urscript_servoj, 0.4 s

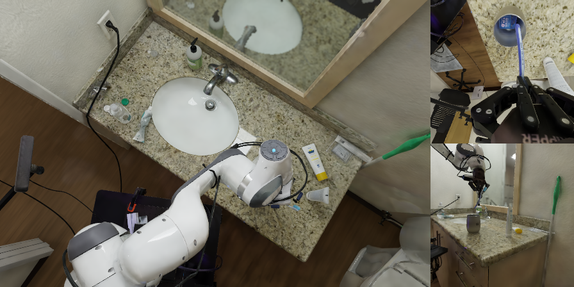R joints -28 -4 -24 -124 -31 119 90, 248 -474 231, -30 -28 -91, 77 -63 -6, 8. Camera 211 -250 1241, 19 3 -98, 14 -99 0
servoj([-0.4938, -0.0750, -0.4194, -2.1726, -0.5396, 2.0752, 1.5785])
rq_move(232)

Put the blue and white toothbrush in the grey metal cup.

servoj([-0.5019, -0.1148, -0.4144, -2.2289, -0.6255, 2.0791, 1.7016])
rq_move(255)
